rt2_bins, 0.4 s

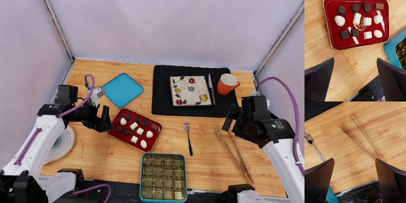R 235 -306 191, 55 -23 -80, -36 -93 2, 84. L 240 228 149, 44 -56 -70, -45 -81 36, 84. Camera -110 20 847, 56 2 -83, 8 -100 3

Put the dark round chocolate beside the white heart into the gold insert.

0 128 128 128 128 128 128 0 163 105 107 166 139 132 69
